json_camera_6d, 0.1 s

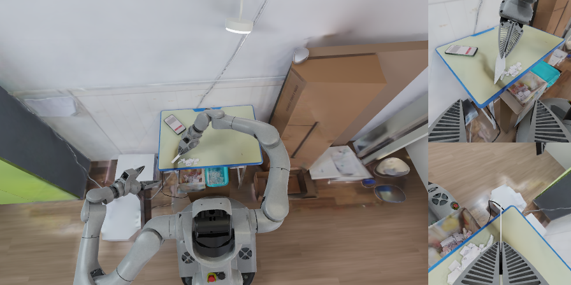R -199 62 1364, -48 56 68, -74 -67 4, 1. L -339 174 1250, 48 -20 85, 78 54 -31, 119. Camera 1327, -2 -47 -88
{"right": {"position": [-0.199, 0.062, 1.364], "rotation": [-0.475, 0.483, -0.736, -0.741, -0.671, 0.038], "gripper": 0.001}, "left": {"position": [-0.339, 0.174, 1.250], "rotation": [0.402, -0.815, -0.417, 0.781, 0.543, -0.309], "gripper": 0.119}}

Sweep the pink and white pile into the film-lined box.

{"right": {"position": [-0.190, 0.065, 1.364], "rotation": [-0.480, 0.485, -0.731, -0.734, -0.678, 0.033], "gripper": 0.000}, "left": {"position": [-0.339, 0.174, 1.250], "rotation": [0.402, -0.815, -0.418, 0.780, 0.544, -0.309], "gripper": 0.119}}
